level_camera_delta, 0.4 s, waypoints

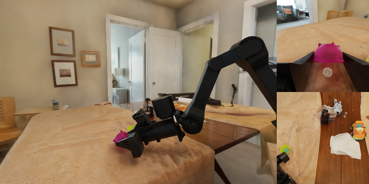R -61 218 475, -92 32 22, 23 0 97, 56. Camera 257, 0 10 99, 100 1 0

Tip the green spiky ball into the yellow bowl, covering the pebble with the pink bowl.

R507512498499500496496
